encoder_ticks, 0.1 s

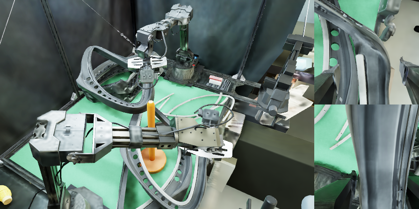R joints -1 16 -23 -4 108 -31, 23 -82 235, 8 -23 -97, 86 50 -5, 44. L joints -51 13 2 27 65 -76, -296 117 146, 11 -44 -89, -96 -27 1, 67. Camera -335 523 723, 34 -65 -68, -89 -47 1
2039,2232,1789,2001,3282,1691,44,1473,2194,2076,2353,2786,1179,67

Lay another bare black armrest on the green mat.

2070,2228,1802,1981,3266,1629,0,1475,2175,2016,2336,2850,1210,68
